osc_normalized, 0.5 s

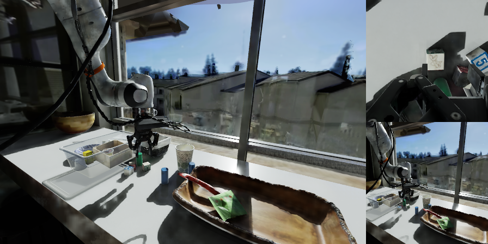R 583 77 82, -2 0 -100, -89 46 2, 58. Camera 89 -414 389, 84 49 -22, 51 -86 2

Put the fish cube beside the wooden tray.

[0.013, -0.003, -0.089, -0.007, 0.004, 0.023, -0.32]
